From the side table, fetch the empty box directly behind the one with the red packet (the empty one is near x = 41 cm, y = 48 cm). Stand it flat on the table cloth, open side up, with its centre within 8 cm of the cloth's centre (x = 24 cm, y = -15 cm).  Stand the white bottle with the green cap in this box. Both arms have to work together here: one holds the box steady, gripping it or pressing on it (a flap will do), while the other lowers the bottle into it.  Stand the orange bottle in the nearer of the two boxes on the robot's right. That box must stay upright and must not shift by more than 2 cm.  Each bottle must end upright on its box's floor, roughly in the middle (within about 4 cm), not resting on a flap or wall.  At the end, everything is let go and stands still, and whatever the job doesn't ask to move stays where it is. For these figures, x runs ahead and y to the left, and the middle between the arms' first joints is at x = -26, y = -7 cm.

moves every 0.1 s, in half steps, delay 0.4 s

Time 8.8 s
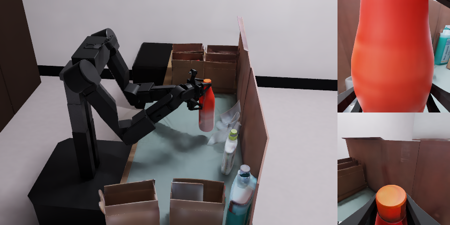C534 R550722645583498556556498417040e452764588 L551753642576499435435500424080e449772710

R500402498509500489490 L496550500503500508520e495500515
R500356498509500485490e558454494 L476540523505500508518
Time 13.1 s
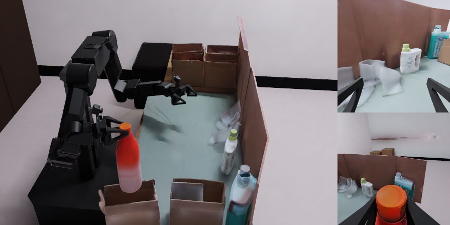C534 R464682495599501516516502401039e382737525 L530754659576497435435500424099e428776726

R500496502
hold
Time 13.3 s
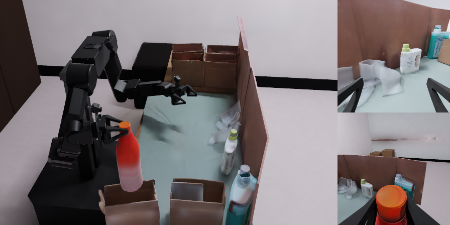C534 R464681495599501516516501401039e382737525 L530754659576497435435500424099e428776726

hold
hold
hold
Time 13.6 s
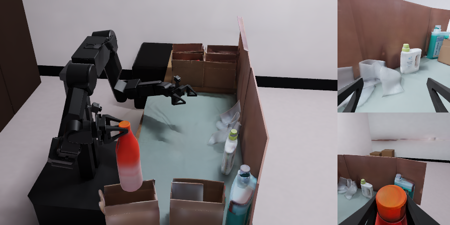C534 R464681495599500516516501401039e382737525 L530754659576497435435500424099e428776726

R500518500 L506494523503496506460
R500536500 L513488547505492514460
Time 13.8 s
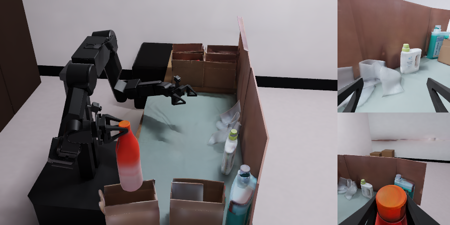C534 R464681495599500516516501401039e382737525 L530754659576497435435500424099e428776726

R502560496 L525470586512484519460
R501580492506502501490e481536528 L531450607512480521475
R501592490506504503490e477538533 L537432623514478521490
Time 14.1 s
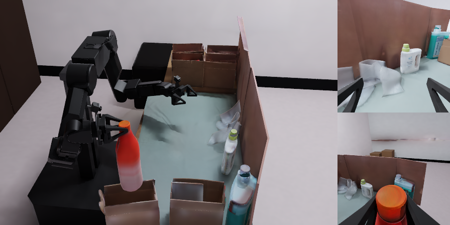C534 R464681495599500516516499401039e382737525 L530756660576500435435498424085e428776727

R501602490507504507490 L543422624516478520500
R501618488509504505490 L543420624516478518500
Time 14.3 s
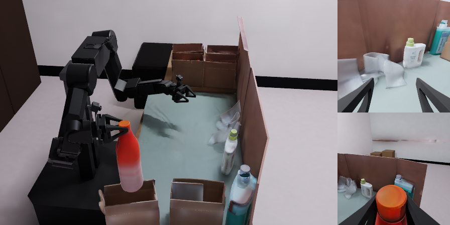C534 R464683496599499517517497402039e382739527 L532758668578513439439494421049e428775730

R499630490508502503490 L541428622514478523500
R501640490511502505490 L541434624515476525500
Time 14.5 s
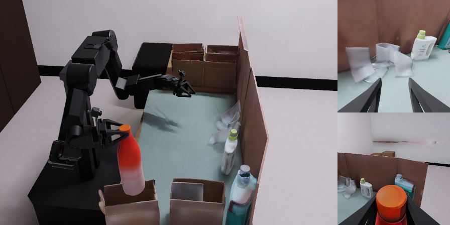C534 R464689497598498517517497402039e381742529 L535756681580526446447491416040e430773734

R503640490511502505490 L545434626517476524500
R503628494510500503490 L547444628515476527500
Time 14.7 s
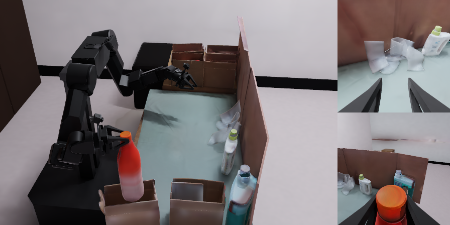C534 R464698497599498517517496401039e380746532 L539751694581538455455491411040e434769740

R504616496510500503490 L548448632515476529500
R504588498508502501490 L547458628515478533500
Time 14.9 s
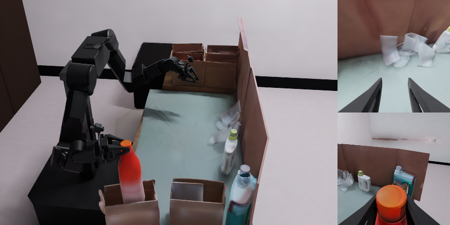C534 R463709496599499516516496401039e380751537 L542747706579549464463491407040e440764745

R504568498508502501490 L549464626516480535500e556386575
R500546500506500499490e502514516 L550488613514488539500e553376569
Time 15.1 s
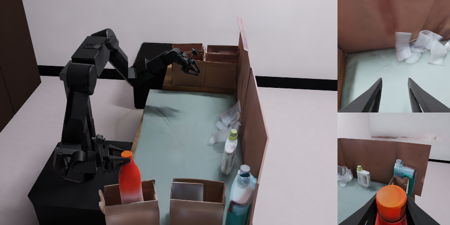C534 R463721495599500516516497401039e381755540 L545742719575560473472493404040e446758750

R502540500e497508512 L548510618519492546500
R500534502 L550530597509494549500
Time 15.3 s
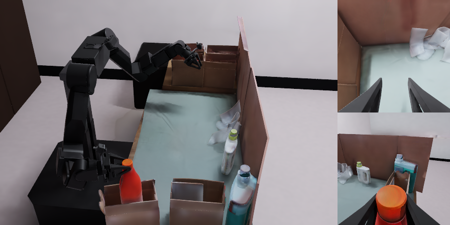C534 R464730495599501516516498401039e383758543 L549739733569570483480496402040e451749756

R500528504504502504490 L551540581505498550500e571382507
R501522506504500504540 L538540573506498544500
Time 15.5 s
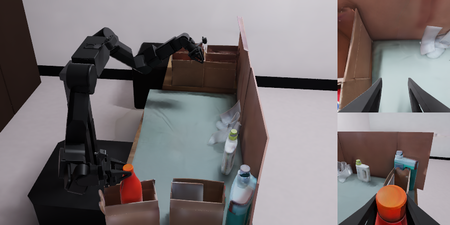C534 R464732495599500516516499401039e384759544 L553736744560579490485499401040e456738762

R501518508504500502540 L528532576510494535500
R501502508502500504536 L516520539504496520500
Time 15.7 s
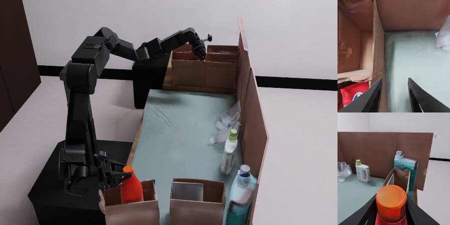C534 R464734495599499516516498401039e384759544 L558739753546588493485500401040e462727765

R503516508505500514516 L510510501499498508500
R501504510505498512500e467486493 L510500479e508478499
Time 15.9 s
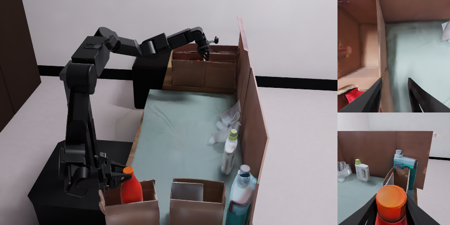C534 R464734494599499516516499401043e384759544 L562743760532594493484499401040e468718765

R501498510503496512500e465480488 L510500477e508476501
R503518512501496514500 L506492497508504501500
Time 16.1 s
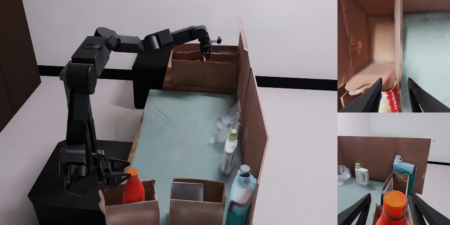C534 R464729494599495515515497401076e384759544 L562745768524597496488499401040e471713765

R507536511503498512500 L505480508506500497500
R505548508507498511500 L506484497
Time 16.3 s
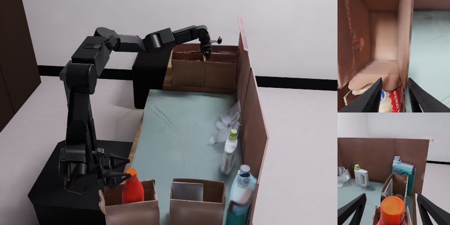C534 R463725494599494514514498401079e383758543 L563746765524597492487496401040e472711764

R505550508507498511500 L502496498
R505550508507498511500
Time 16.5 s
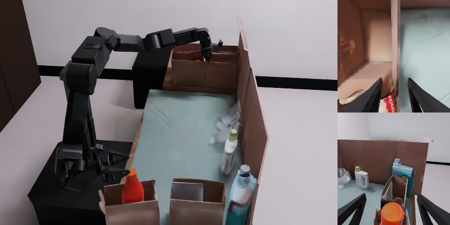C534 R463721494599494515515496401079e381756541 L563747765523597495485499401040e473710764

R507550505507498513500
R502538504505500510500
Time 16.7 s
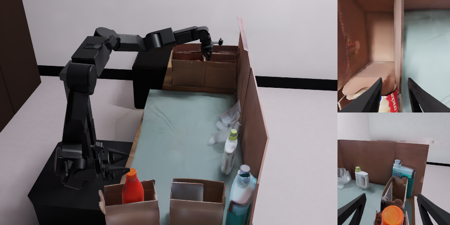C534 R463721494599494515515496401079e381756541 L563746765524597495486499401040e473709764

R500528500505500506500
R500520500
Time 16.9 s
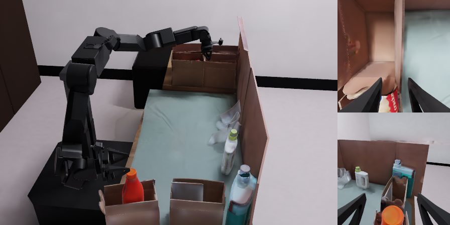C534 R463722495599495516515496401079e381756541 L563746765523597496486499401040e473709764

R500514500
R500506502
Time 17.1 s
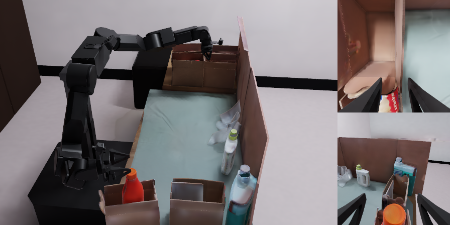C534 R464724495599498516516497401079e380756541 L563746765523597496486499401040e473709764

R500504502
hold
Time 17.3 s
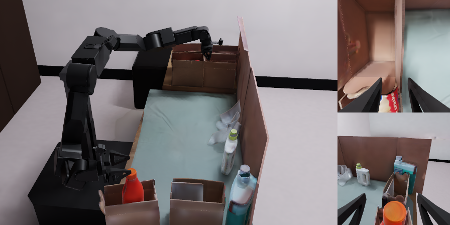C534 R464726495599499516516498401079e380756541 L563746765523597496486499401040e473709764

hold
hold
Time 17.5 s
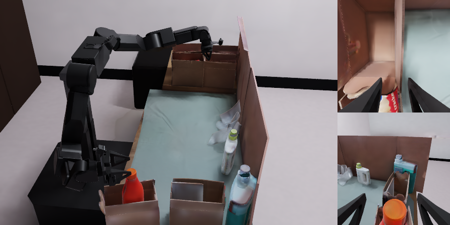C534 R464726495599499516516499401079e380756542 L563746765523597496486499401040e473709764

R500478500 L505512493
R500456502 L509526489
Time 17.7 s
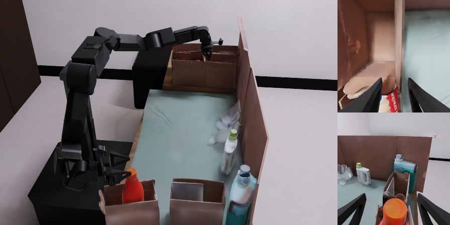C534 R464726495599499516516499401079e380756542 L563746765523597496485499401040e473709764

R520430534496500500500 L511548489
R539414562492502503500 L511568489
R559436605486500501500 L511582487501500508500e522504476
R571466621486502499500 L511584485501500508500e523502473
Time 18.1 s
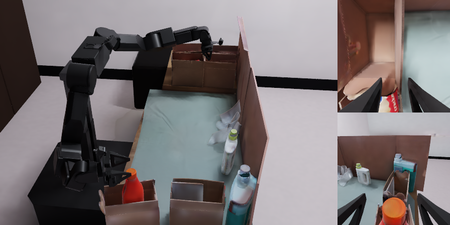C534 R464726494599499515515504401079e379756542 L564746765526597496485499401040e473709764

R576494635494502499500 L505576489501500508500
R572492631494502501500 L509558489
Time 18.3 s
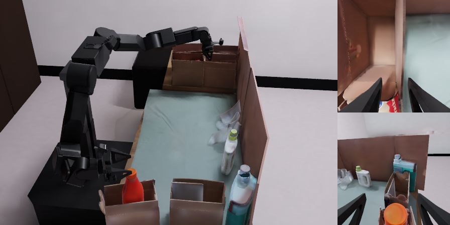C534 R467720498599502513512506401079e380756542 L566749765527596496486500401040e474709763

R570478630492502499500e558540552 L507536489500500504460
R569478628492502497500 L501522488499500506460
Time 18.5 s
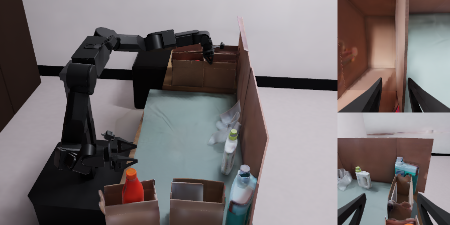C534 R474718508599505510510502401079e383760546 L567757765526597496486500401040e475709761

R572486629492502499500 L501512490500500504475
R573488625496504498500 L501510490500500502495
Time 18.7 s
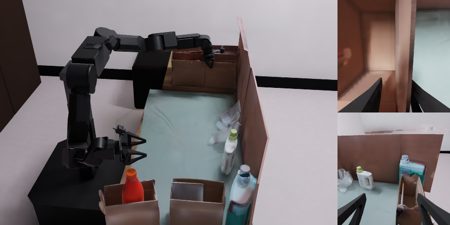C534 R481721519599508508507504400079e389766552 L568761765526596496486500401040e477709760

R575490621498504498500 L501512488
R576498617498506498500 L501512488
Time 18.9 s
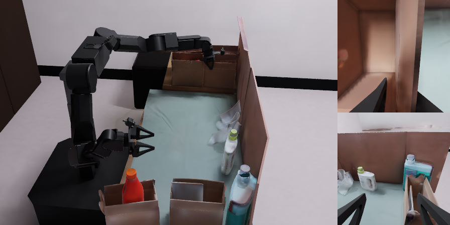C534 R488721530599510505504502400079e395770558 L568763765525597496486499401005e478709759

R580506610498506500496 L501496488
R582512608500506500500e568512592 L499476488
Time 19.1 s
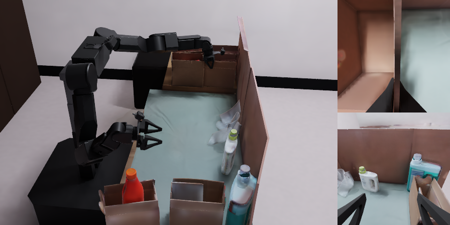C534 R496723541599513501501501400079e402773565 L568763765525597496487499401003e478709759

R584518598502510502500 L499460472
R588530593502510504500 L499450456e488496515
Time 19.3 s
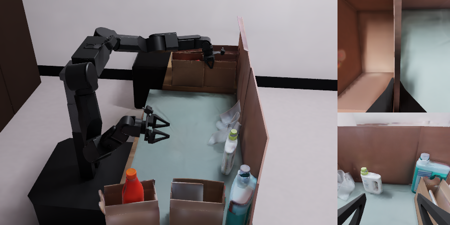C534 R504725551599515497497500400079e410776574 L568763765525597496486500401003e478709759

R598542588505510506500 L496462426497504494497e484508516
R599552584505510510500e545490550 L482490427506504499497
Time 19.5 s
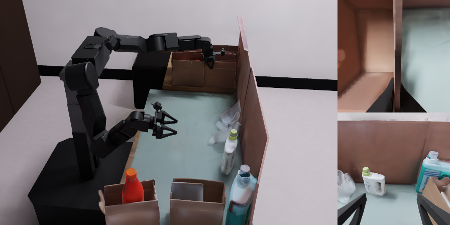C534 R512728561598517492492499400075e416778584 L567763764522597497487500401003e478709758

R600560576507512511500e545486528 L479504412504506498497
R600566574501512512500 L480504404502506498497
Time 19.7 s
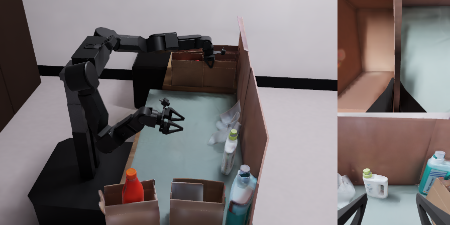C534 R520731569597518487487499401075e422778593 L569757758524597494488496401003e478709759

R602570570503514512500 L479498398500508498497
R605572582505512514500e568470533 L477496392500510498497e503514492
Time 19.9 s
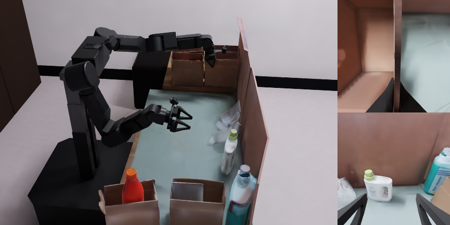C534 R529736577596521481480502402075e426777600 L567755751523597496489499401003e477711759

R568546551503506510500e547480487 L482500423500510498497e502506496
R565542544495504511500 L467502435502510498497
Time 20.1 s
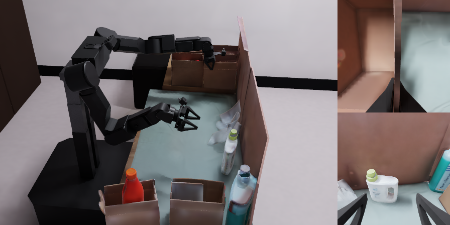C534 R538742581594524474473500404075e430776604 L565756744523597496490499401003e476713759

R536524502496508504500e532484481 L474502464e490512505
R561540528499508510500e554472492 L462506446502510498497
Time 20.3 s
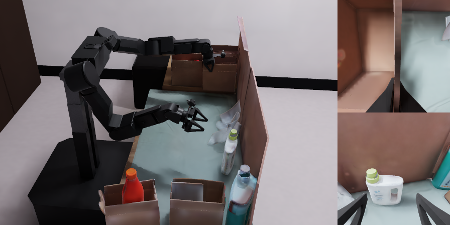C534 R548749590591528470467504406075e436774609 L564756735523597497489499401003e476715758

R557530530498510504500 L463500454
R559534528497506508500 L461502452500508500497
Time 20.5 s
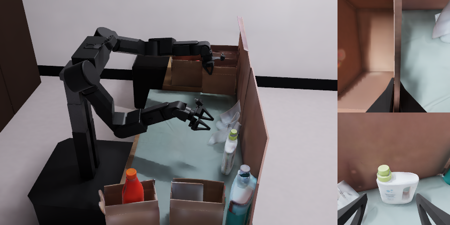C534 R552752595590530468466502406075e440771609 L562755729524597496489499401003e476716758

R530518521e532480495 L477504474
R513510509e517490486 L489502493
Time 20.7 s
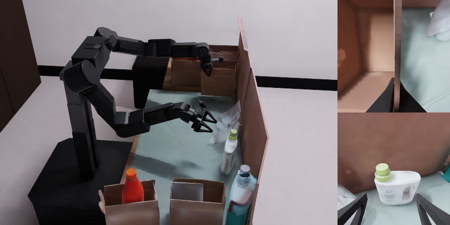C534 R556756597588532465462503407075e444769609 L559756725524597496487499401003e476717758

R506496495 L494502503
R504492478 L494502503
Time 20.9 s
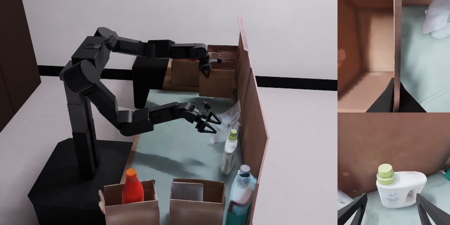C534 R562759599586534462460500408075e448767609 L556756719523597495485499401003e475718758

R504492478 L494502501
R504490479 L494502503
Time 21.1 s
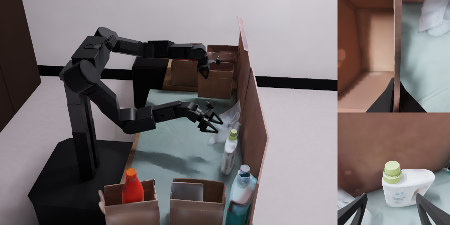C534 R563761604586536464461501408075e450766610 L555756719523597495484498401003e475719758

R504490483 L496504502
R503492492 L498504504
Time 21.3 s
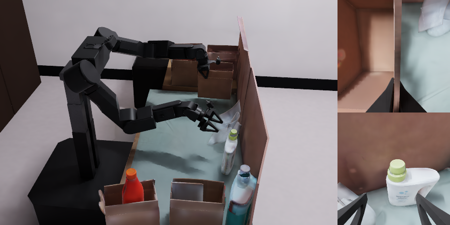C534 R563761603586536464461501408075e450766610 L555756718523597495484498401003e475719758

R502498496 L498500504
L498500504
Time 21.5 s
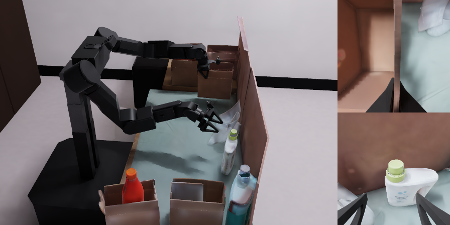C534 R564761602586536463460500408075e450766609 L555755718524597495484498401003e475719758

L500500504
L501500506
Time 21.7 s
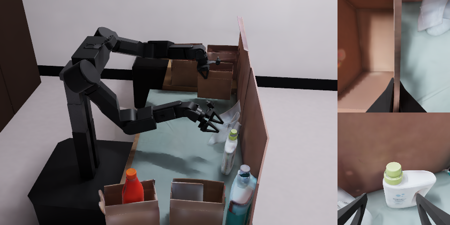C534 R564760601586535463460500408075e451765609 L554756718523597495483499401003e475719758

L500500504
L500500504
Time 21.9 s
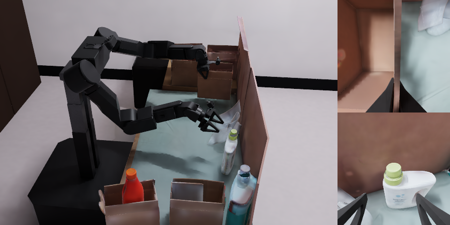C534 R564760601586535463460500408075e451765609 L554756718523597495483499401003e475719758

hold
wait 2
R519510490
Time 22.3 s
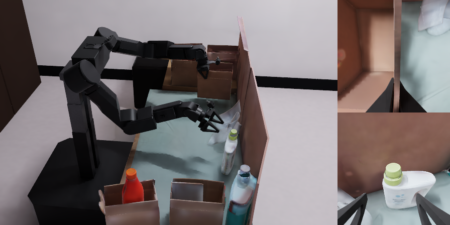C534 R564760601586535463460500408075e451765609 L554756718523597495483499401003e475719758

R538518480
R553526468 L489500489500506500497
R559534466e554458456 L477500476500510500497e498472516
R555538470e554456454 L459500454500520500497e496468521
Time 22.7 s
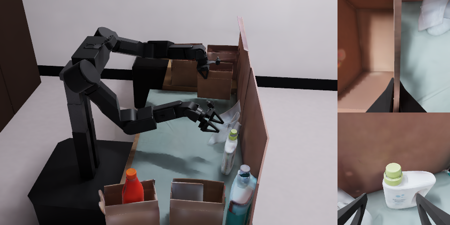C534 R565760601586534463461501408075e452764608 L554756718523597495483499401003e475719758

R549534473492500505500 L450488445504526498497
R527526493498500504460 L452474428499528492497
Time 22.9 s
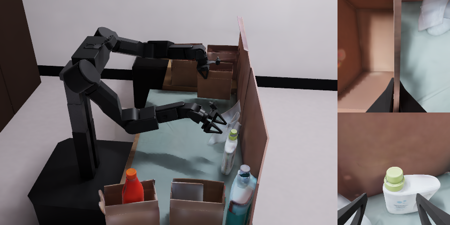C534 R571761598587533463460501408075e456762606 L554756718523597495483499401003e474719759

R507520507501500506460 L446482423498530496497
R497512508502500504460 L440494424498530500497e506474503
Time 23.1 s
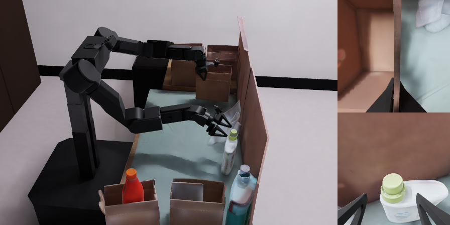C534 R577764594586534462459502409075e461758602 L549760715520598495478499402003e473717760

R494512505502500502460e501498486 L438502428498530500497e508470503
R494512503502500502460e502496484 L445490431504532498497
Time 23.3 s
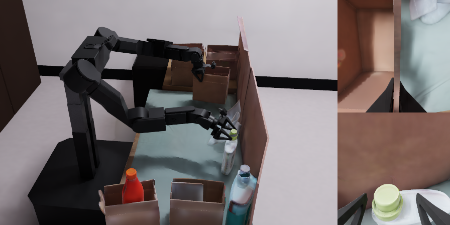C534 R581765592586533462459500409061e464755600 L545757710523597493470500404003e473716761

R496512502498498502460 L456476422499530494497
R496492502 L455484410498534496497
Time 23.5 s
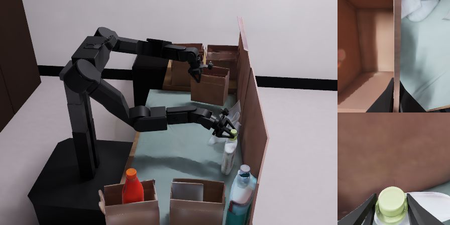C534 R581765593586533462460500408045e465753599 L539758702521597489462498408003e473715762

R496472502 L451488398496538498497e535476468
R498430502 L453488390496538498497e544470459
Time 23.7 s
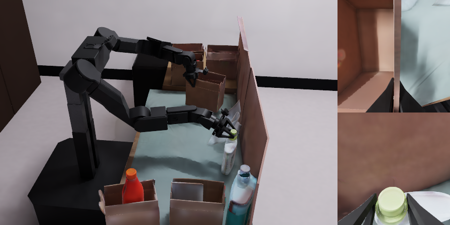C534 R581765593586534463460501408045e465753598 L534759697519598489453499412003e473714762

R502390502498498496490e518476464 L457484396500540496497
R498342502497480488490e509482433 L462486389498540496497
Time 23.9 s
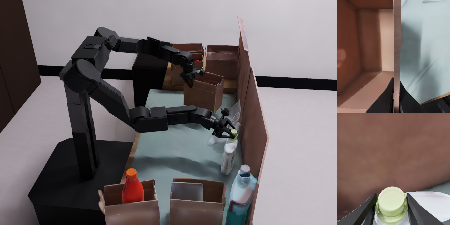C534 R581765593586534463460500408045e466753598 L529758692519597488446500416003e475713761

R499294506494462479490 L460492387498540498497
R488254503497456468490 L464492389498538496497e551472430
